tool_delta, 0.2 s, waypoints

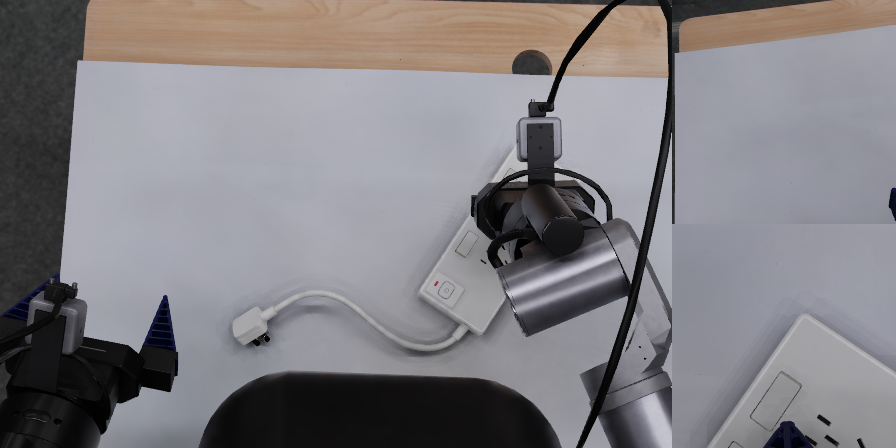R 204 1173 258, -3 85 53, 100 1 4, 0. L -214 1016 120, 16 57 80, 98 0 -20, 103. Camera 1236, 0 98 18, 100 0 0

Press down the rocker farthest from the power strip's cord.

R502500504500500500500
